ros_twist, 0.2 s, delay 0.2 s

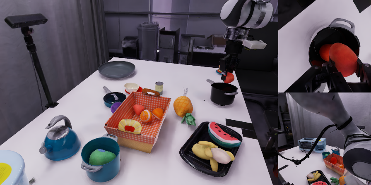R 359 -376 136, 3 21 -98, 59 78 18, 36. Camera 503 503 511, 27 -82 -50, -95 -31 0

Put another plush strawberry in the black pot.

twist: {linear: {x: 0.000, y: 0.000, z: 0.000}, angular: {x: 0.00, y: 0.00, z: 0.00}}
gripper: {position: 0.000}
